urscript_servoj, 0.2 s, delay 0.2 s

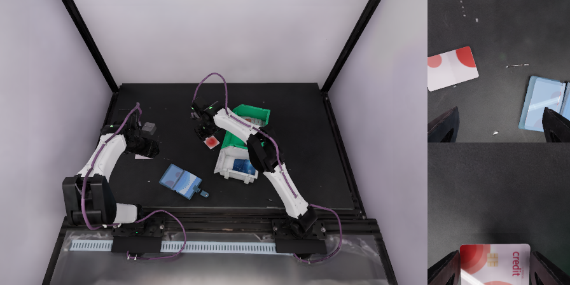R joints 42 142 125 -56 1 4, 409 61 49, 22 18 -96, 62 -79 0, 53. L joints 3 78 55 -51 11 16, 281 284 126, 29 -18 -94, -28 -96 10, 66. Camera -182 -3 965, 51 3 -86, 2 -100 -2
servoj([0.7377, 2.4808, 2.1754, -0.9768, 0.0128, 0.0673]) # right
rq_move(100) # right
servoj([0.0543, 1.3534, 0.9618, -0.8911, 0.1956, 0.2847]) # left
rq_move(61) # left

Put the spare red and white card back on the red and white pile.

servoj([0.7244, 2.4884, 2.4785, -1.2119, 0.0112, 0.0462]) # right
rq_move(112) # right
rq_move(62) # left
